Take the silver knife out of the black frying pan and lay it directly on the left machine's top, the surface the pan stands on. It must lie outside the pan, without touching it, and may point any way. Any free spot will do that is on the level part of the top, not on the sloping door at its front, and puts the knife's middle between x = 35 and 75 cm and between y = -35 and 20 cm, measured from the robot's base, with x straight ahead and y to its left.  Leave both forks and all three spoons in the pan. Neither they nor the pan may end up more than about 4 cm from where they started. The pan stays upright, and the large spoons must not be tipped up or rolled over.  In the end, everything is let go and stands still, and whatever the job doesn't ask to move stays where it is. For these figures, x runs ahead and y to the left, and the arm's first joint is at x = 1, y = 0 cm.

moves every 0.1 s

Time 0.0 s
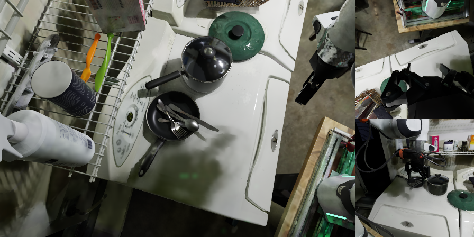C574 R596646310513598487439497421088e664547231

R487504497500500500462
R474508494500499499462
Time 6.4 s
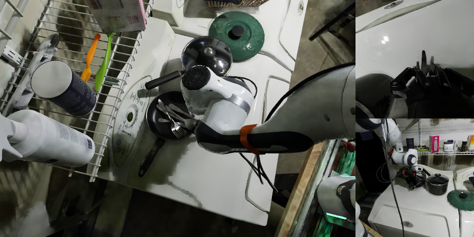C574 R533701298519597488444500417038e604563261

R501500503
R502501502
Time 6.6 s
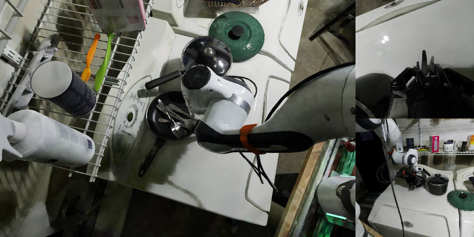C574 R533701298518598488444500417038e604563261

R502501501
hold
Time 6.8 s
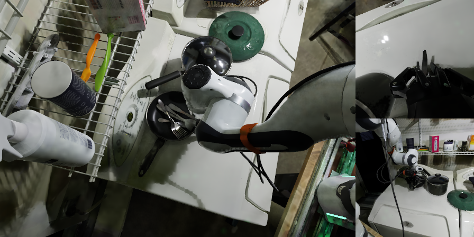C574 R533701298518598488444500417038e604563261

hold
hold
hold
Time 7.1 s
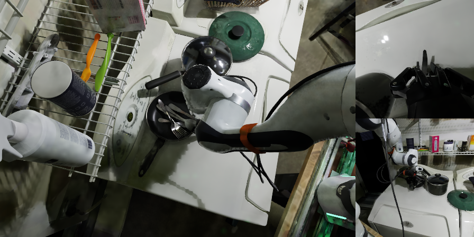C574 R533701298518598488445500417038e604563261

R501500500500500500462
R501500500500500500462
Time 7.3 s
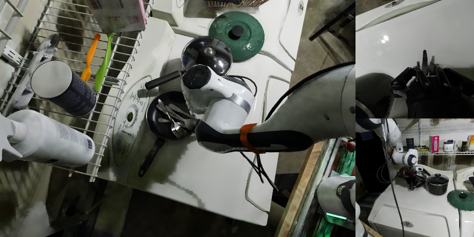C574 R533701298518598488445500417035e604563261

R501500500500500500465
R501500500500500500475
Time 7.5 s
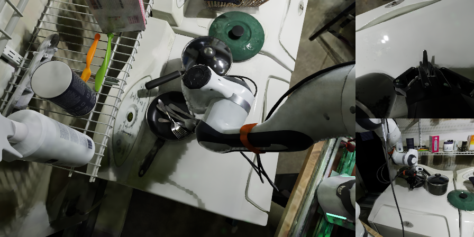C574 R533701298518598488445500417018e604563261

R501500500500500500482
R501500500500500500482
R501500499500500500482
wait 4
R502497501
R504495504
R505489505
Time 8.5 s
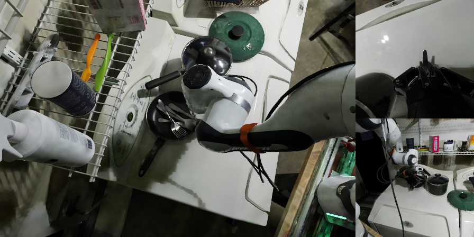C574 R533701299518598488445500417018e604563261

R505483506
R504471504
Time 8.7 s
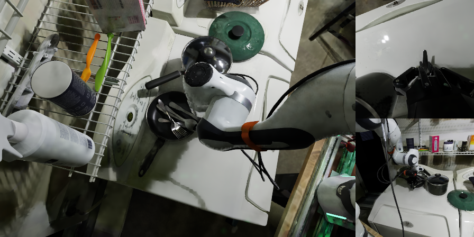C574 R534701300518598488445500417018e604563262

R503460501
R510451494501506500490
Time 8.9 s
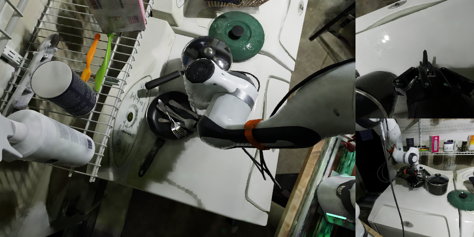C574 R534697301517598488444500417018e607561261

R517445488502512501490
R529457479503518502490
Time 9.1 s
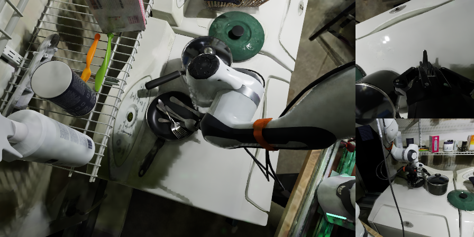C574 R535690300516598489441501420018e611558258

R539469472503522503490
R537481473502519502490
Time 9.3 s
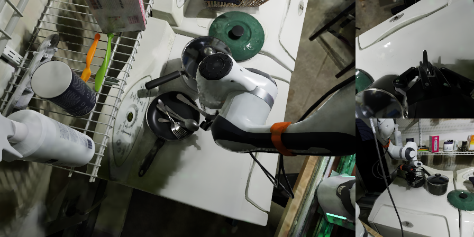C574 R539687298515598489435502424018e615555256

R537493472502519503490
R536500471503520505490
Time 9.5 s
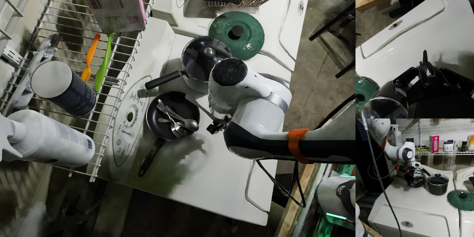C574 R545686295514598490429503429018e620552253

R528501476502518505490
R527508475503519505490
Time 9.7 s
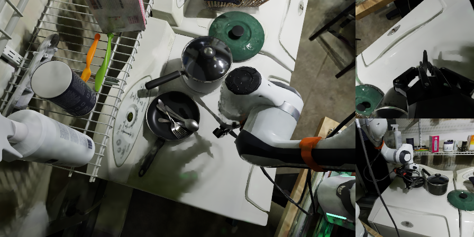C574 R551688291511599491423503437018e625550251

R525514476503521505490
R519513480502518505490
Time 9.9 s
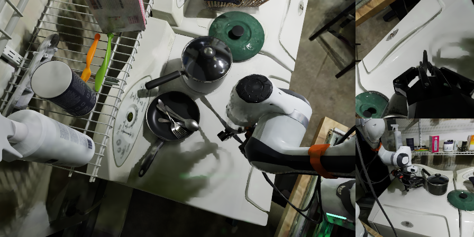C574 R555691288509599492418503443018e627549250

R514518484501516504490
R507519488501513504490
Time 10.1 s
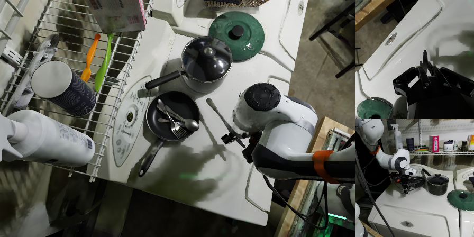C574 R558695286507599493414502448018e628549249

R502520492501511503490
R499518494500509502490
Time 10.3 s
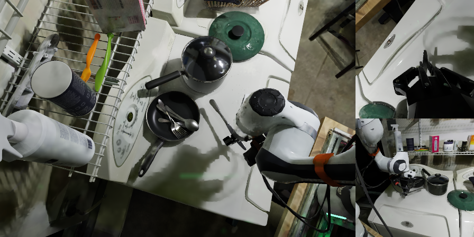C574 R559698285505600493412501452018e627549249

R496517496500507502490
R494516498499506501490
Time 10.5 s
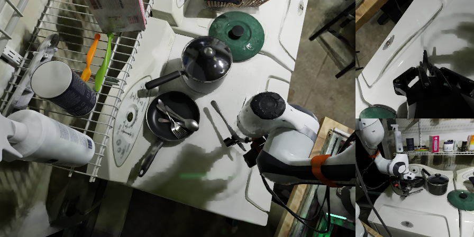C574 R560701284505600494412501453018e626550250

R493514499499505501490
R492512499499504501490
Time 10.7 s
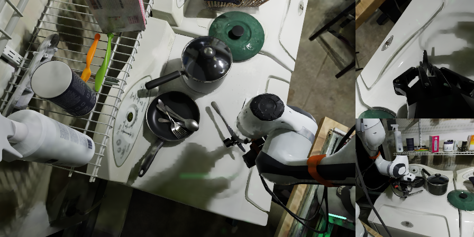C574 R560703284504600493411501454018e624550251

R492510500499504501490
R492509500499504501490
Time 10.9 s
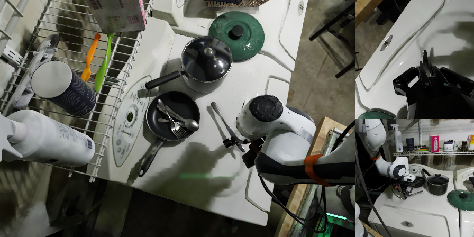C574 R560704284504600493411501454018e623551252

R492509500499504501490
R492508500500503500490
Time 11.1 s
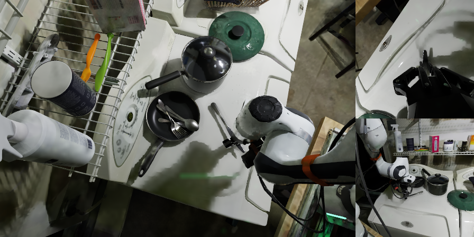C574 R560706284504600493411501454018e622551252

R492505500500503500490
R491503500500503500490
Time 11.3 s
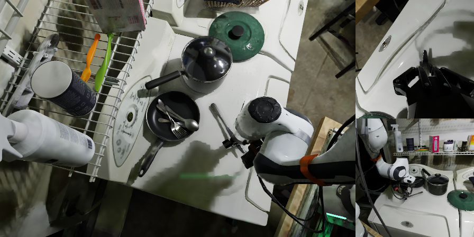C574 R560707284504600493411501454018e621552253

R491500501500503501490
R491499502500503501490
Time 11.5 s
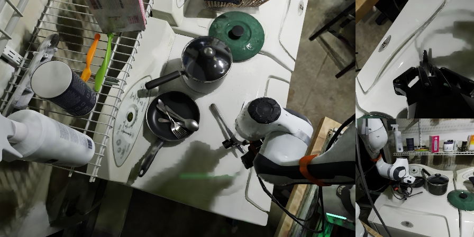C574 R560707284504600493411501454018e621552253

R491499502500503501490
R492499502500503500490
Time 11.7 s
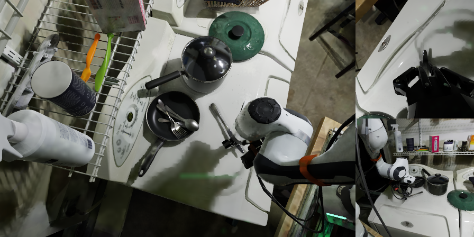C574 R560707284504600493411500455018e620552253

R492499501499503500490
R494499501
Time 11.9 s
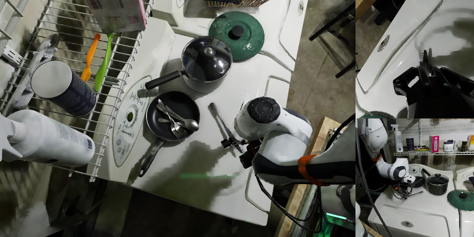C574 R559707284503600493410500456018e620552253

R497500500
hold
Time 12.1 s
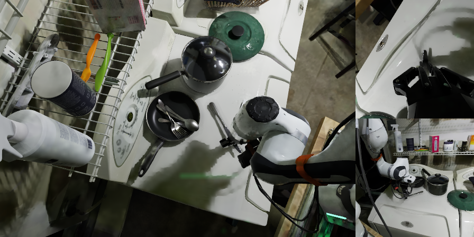C574 R558707284503600493410499457018e620552253

hold
R502500499
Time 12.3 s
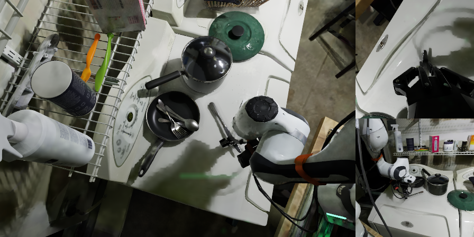C574 R558707284503600493410500457018e619552253

hold
hold
